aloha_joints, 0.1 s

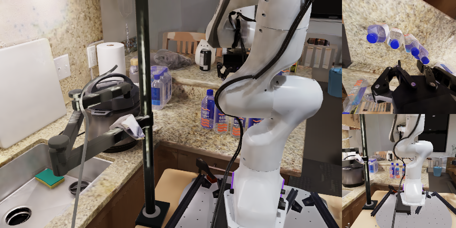R joints 10 -10 5 -148 5 154 2, 484 128 376, 25 6 -97, -19 98 1, 55. Camera -768 47 823, 87 24 -43, 27 -96 0
[0.174, -0.174, 0.087, -2.584, 0.083, 2.681, 0.033, 0.62]

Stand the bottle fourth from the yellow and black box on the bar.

[0.186, -0.201, 0.113, -2.639, 0.058, 2.743, 0.073, 0.62]
